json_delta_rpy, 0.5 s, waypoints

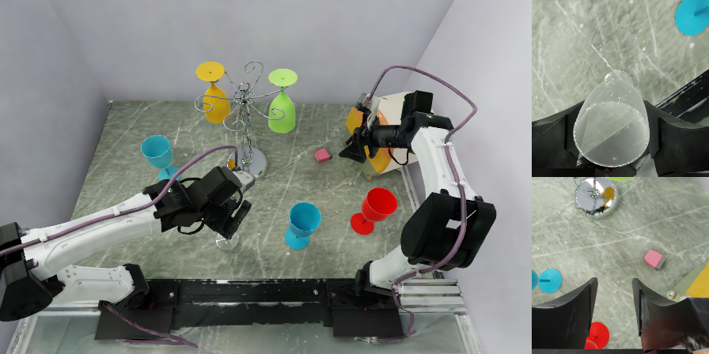R 362 -260 219, 42 74 -53, 85 -52 -5, 44. L 169 73 151, 40 -34 -85, -62 -78 2, 68. Camera -124 -4 854, 52 -4 -86, -1 -100 4

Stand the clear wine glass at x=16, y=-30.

{"right": {"position": {"x": -59.3, "y": -53.9, "z": -0.9}, "rotation": {"roll": -10.0, "pitch": 5.6, "yaw": -4.5}}, "left": {"position": {"x": 2.8, "y": -53.9, "z": 3.2}, "rotation": {"roll": -1.5, "pitch": -3.8, "yaw": 4.0}, "grip": 0.30}}
